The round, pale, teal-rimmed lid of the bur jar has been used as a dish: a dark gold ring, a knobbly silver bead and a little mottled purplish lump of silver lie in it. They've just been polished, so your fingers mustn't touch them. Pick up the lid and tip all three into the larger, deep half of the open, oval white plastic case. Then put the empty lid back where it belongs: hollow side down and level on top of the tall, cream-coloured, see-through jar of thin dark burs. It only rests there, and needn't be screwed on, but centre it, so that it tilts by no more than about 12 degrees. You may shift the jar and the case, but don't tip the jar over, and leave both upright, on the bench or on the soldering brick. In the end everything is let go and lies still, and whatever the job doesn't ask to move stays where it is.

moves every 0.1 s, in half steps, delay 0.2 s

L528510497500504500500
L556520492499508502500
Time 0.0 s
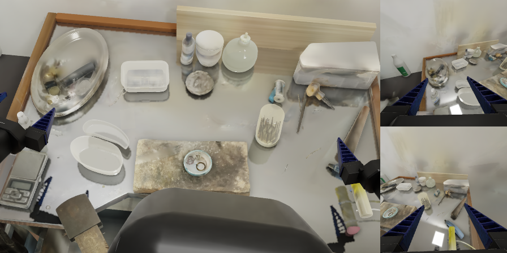C558 R587666356481527594598501519104e599677234 L431667371534527590594497466103e397674250

L550516493500508500500
L550516493500510500500
L562520493499514502500
L572522490499516502500
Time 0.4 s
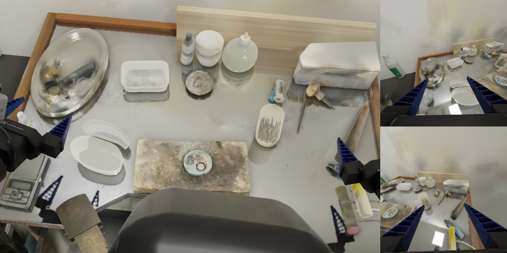C558 R587666356481527594598501519104e599677234 L441671370538528588592498461103e399676251

L545514494500510500500
L547514495500510500500
L559520494500512500500
L570524492500514500500
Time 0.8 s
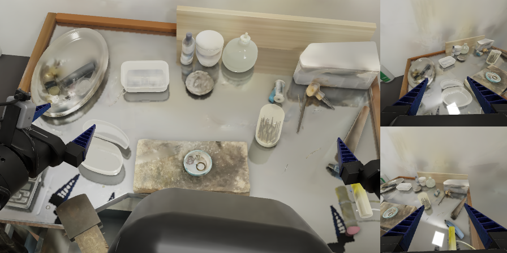C558 R587666356481527594598501519104e599677234 L452674369546529584588499453103e401678253

L545514494500510500500
L545514494499510502495
L558520493499512502495
L569524491499514502500
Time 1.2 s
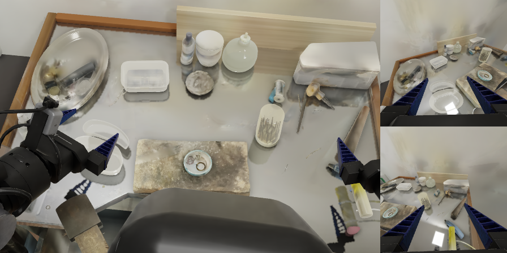C558 R587666356481527594598501519104e599677234 L463678367552529580584499446103e403680255

L544516496500510500500
L545516494500510500500
L558522493499512502500
L572524490499516502500
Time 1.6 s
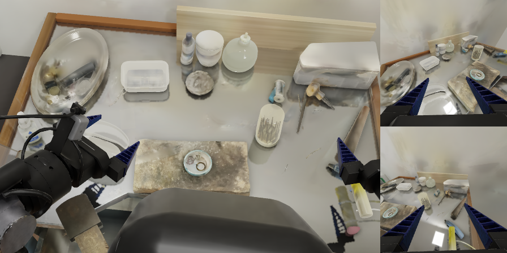C558 R587666356481527594598501519104e599677234 L475682366558530575579499439099e407682258

L545516494499510502500
L544516496500510500500
L558522493499512502500
L569526491497514501500
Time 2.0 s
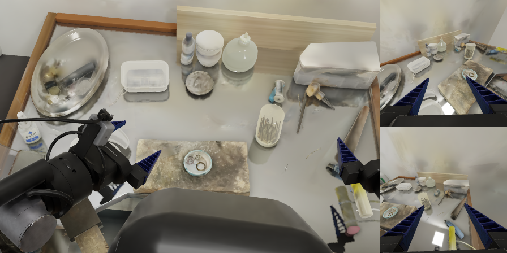C558 R587666356481527594598501519104e599677234 L486686364565531570573500432099e410684263

L569524491499520502495
L566524491499522502495
L538514497499512502500
L529512496499514502500
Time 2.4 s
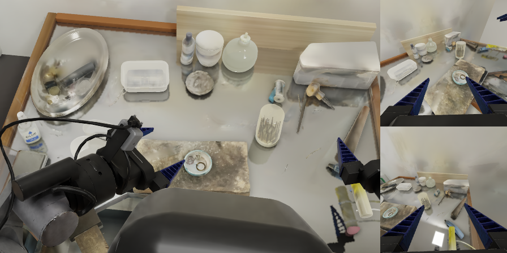C558 R587666356481527594598501519104e599677234 L500691362573532560564500423095e413685268

L535512495499520502500
L522510500501512503500
L519508501501512503500
L524510497499518502500
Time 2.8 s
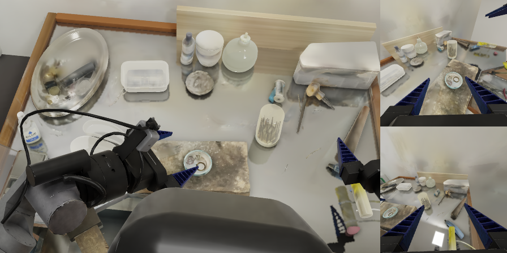C558 R587666356481527594598501519104e599677234 L506693361578533552556500417095e412683274

L514506500499512502500
L510506499499512502495
L514506497499514502495
L512508501499512504500
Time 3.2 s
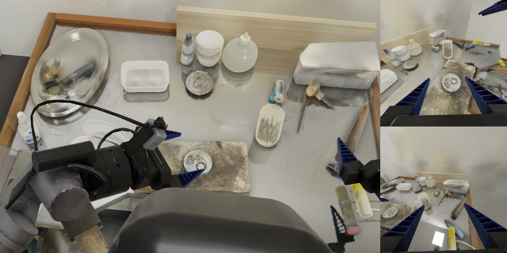C558 R587666356481527594598501519104e599677234 L510694360583534544547500412093e412681279

L514508497499510502500
L513508499499508502500
L513508499499506502500
L513504499500506500500
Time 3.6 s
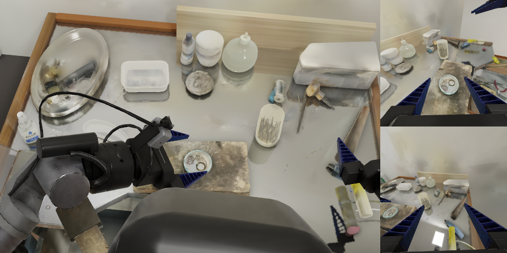C558 R587666356481527594598501519104e599677234 L512696360586536537539500408090e412679284

L507502497
hold
hold
hold
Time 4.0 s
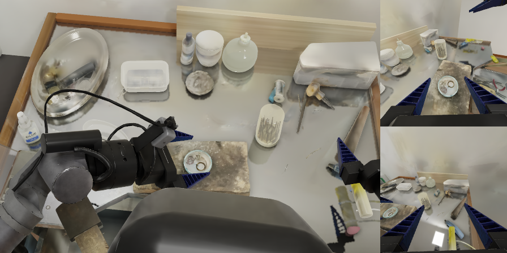C558 R587666356481527594598501519104e599677234 L514696360587536535537500407090e413679285

L503508499500500500495
L503516499500500500495
L500524500500500500491
L500524500497500501493
L501520498
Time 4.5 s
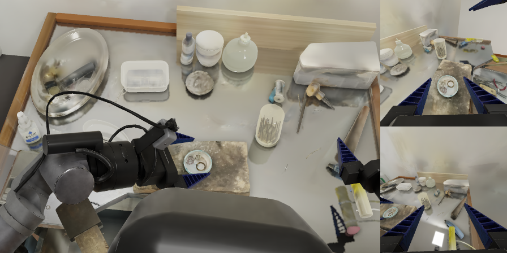C558 R587666356481527594598501519104e599677234 L514698360587536534537501407083e413680285

L501516498
L500514500
L500514500
L500514500
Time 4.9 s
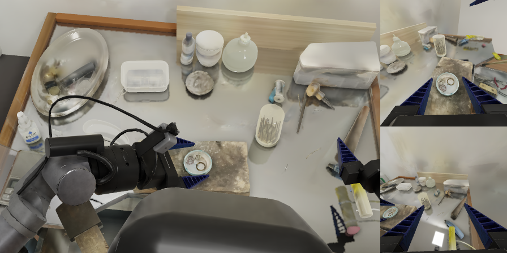C558 R587666356481527594598501519104e599677234 L514702360587536534537500407079e414680284

L501514498
L500510500500500500471
L500504500500500500471
L500502500500498500484
